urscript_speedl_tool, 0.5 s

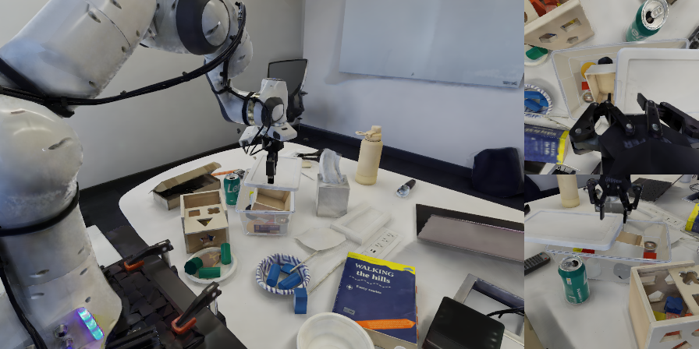R 29 481 963, -3 100 4, 15 -4 99, 61. Camera 639, 0 44 90, 100 1 0

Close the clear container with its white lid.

speedl(in_tool([0.000, -0.009, 0.028, 0.00, -0.03, 0.03]), a=5)
rq_move(81)
